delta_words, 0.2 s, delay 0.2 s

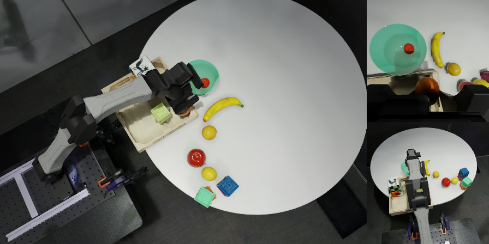R -20 1023 319, 46 89 5, 45 -18 -88, 65. Camera 1123, -1 97 24, 100 1 0

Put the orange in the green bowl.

R left 9 up 113 away 30 tipaway 12 ccw 8 tipright 10 close 3
